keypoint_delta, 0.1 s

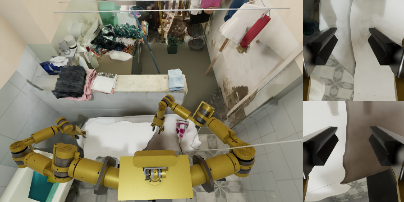R 39 1393 470, -10 98 -17, 90 1 -44, 44. L -618 1423 427, 0 100 0, 97 0 23, 46. Camera 1458, 0 87 48, 100 0 0

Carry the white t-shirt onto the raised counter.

R460520472511504534520504532 L500498503505501500496501499
